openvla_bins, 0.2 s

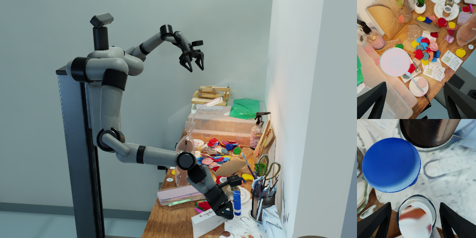R 179 334 1309, 57 71 41, 24 34 -91, 57. L 90 -248 1786, 39 88 -27, -82 20 -53, 67. Camera 794, 0 -94 -34

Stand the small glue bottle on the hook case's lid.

128 128 128 128 128 128 136 128 128 128 128 128 128 189
